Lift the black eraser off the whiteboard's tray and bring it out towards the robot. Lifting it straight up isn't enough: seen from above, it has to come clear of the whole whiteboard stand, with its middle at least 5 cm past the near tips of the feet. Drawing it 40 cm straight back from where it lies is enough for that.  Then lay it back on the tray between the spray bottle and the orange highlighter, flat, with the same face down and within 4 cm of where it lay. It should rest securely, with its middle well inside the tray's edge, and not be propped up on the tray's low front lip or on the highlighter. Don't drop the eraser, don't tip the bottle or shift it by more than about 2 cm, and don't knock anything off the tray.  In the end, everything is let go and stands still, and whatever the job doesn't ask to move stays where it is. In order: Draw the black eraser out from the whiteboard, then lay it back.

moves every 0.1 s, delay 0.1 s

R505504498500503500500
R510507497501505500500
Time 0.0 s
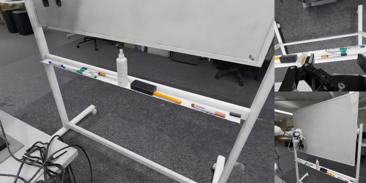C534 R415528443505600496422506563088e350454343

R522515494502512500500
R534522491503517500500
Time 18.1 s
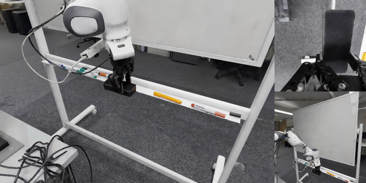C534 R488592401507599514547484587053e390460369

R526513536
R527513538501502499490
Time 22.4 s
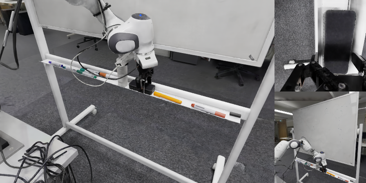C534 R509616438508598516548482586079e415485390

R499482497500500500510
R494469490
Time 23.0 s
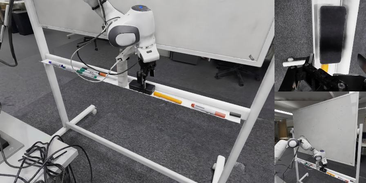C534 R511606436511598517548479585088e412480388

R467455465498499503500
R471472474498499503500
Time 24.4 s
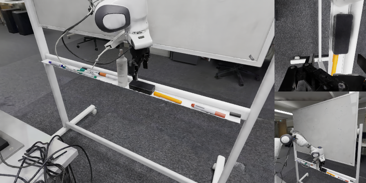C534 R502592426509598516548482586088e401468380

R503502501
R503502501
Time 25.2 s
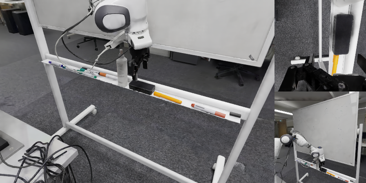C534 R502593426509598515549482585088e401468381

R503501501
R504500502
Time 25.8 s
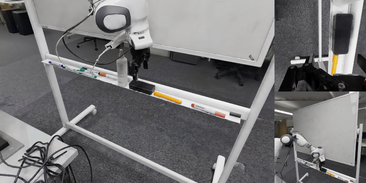C534 R503593426509598515549482585088e402469381

hold
hold
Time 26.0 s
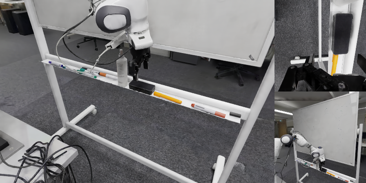C534 R503593426509598515549482585088e402469381

hold
hold
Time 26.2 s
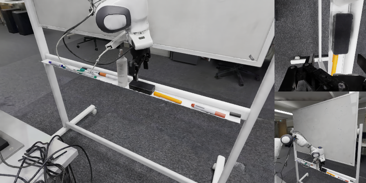C534 R503593426509598515549482585088e402469381

hold
hold
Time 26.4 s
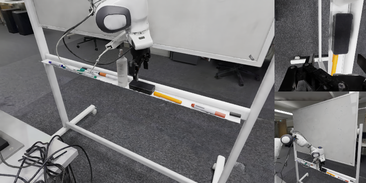C534 R503593426509598515549482585088e402469381

hold
hold
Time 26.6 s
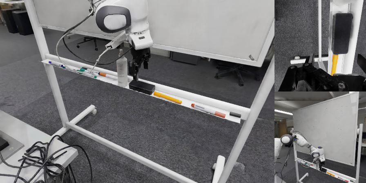C534 R503593426509598515549482585088e402469381

hold
hold
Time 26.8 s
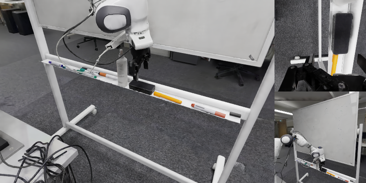C534 R503593426509598515549482585088e402469381

hold
hold
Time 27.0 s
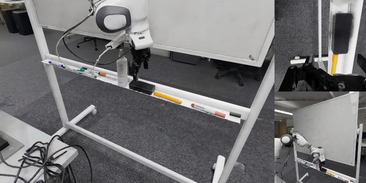C534 R503593426509598515549482585088e402469381

done
